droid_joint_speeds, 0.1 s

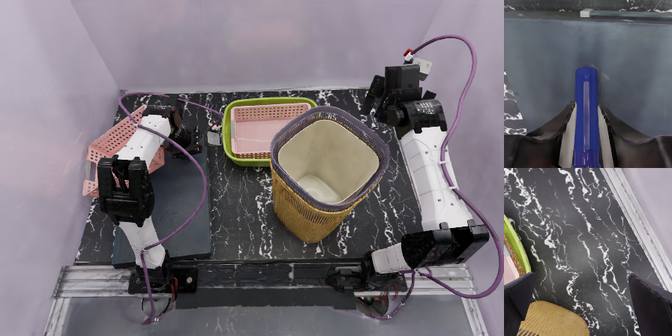R joints 5 82 97 -56 25 21, 363 -332 315, 72 -37 -59, -45 -89 0, 92. L joints -6 106 87 -58 11 78, 390 263 96, 19 -22 -96, -98 -11 -17, 23. Camera -181 25 951, 51 1 -86, -1 -100 -2

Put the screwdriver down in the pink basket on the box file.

[0.00, 0.00, 0.00, 0.00, 0.00, 0.00, 0.01, -0.01, -0.12, -0.15, 0.15, 0.35, 0.14, 1.00]
